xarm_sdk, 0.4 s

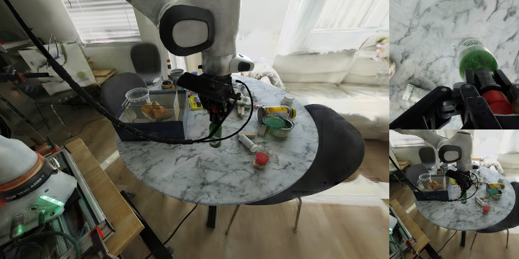R 513 -301 173, 1 -1 -100, 0 100 -1, 24. Camera 185 -529 494, 51 53 -68, 68 -73 -5
arm.set_servo_cartesian([513.0, -300.9, 172.6, -179.4, 0.3, -179.9])
arm.set_gripper_position(238)

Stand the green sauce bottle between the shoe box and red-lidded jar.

arm.set_servo_cartesian([528.6, -309.8, 126.4, -180.0, -0.1, -179.0])
arm.set_gripper_position(3)
